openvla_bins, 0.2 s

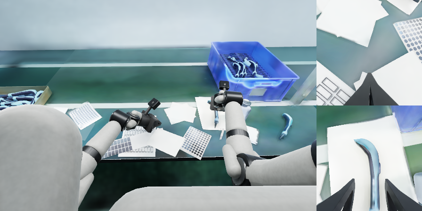R 311 -1 820, 13 8 99, 98 12 -14, 40. L 5 89 767, 69 22 69, 57 42 -71, 0. Base. Camera 652, -1 -72 -70

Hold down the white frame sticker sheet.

128 128 128 128 128 128 115 128 128 128 128 128 128 0 130 135 128
